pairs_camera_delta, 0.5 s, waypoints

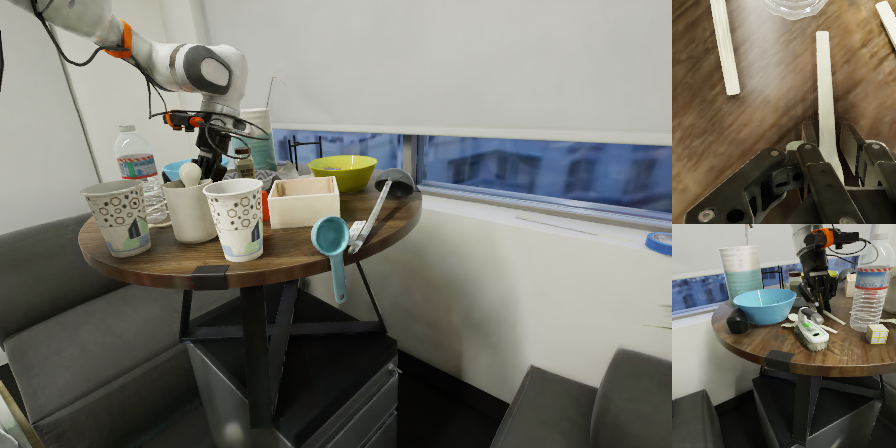R -324 -63 821, -25 97 7, -72 -23 66, 25. Camera 246, -5 -93 -37

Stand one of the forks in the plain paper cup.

position x=+0 y=-2 z=-7 rotation rx=-0.1 ry=+7.1 rz=+2.5 grip=-25
